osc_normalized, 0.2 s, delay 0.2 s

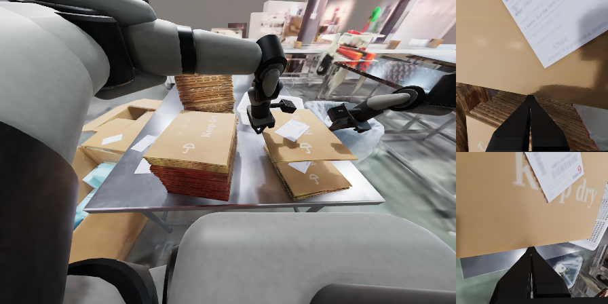R 464 -333 204, 34 25 -91, 92 13 38, 0. L 453 -57 204, 18 -17 -97, -97 -16 -16, 0. Base. Camera 63 61 499, 69 0 -72, 0 -100 0

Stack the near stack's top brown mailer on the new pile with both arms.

[-0.001, -0.138, -0.236, 0.001, -0.002, 0.025, 1.00, -0.018, -0.139, -0.252, 0.022, -0.012, 0.016, 1.00, 0.000, 0.000, 0.000]
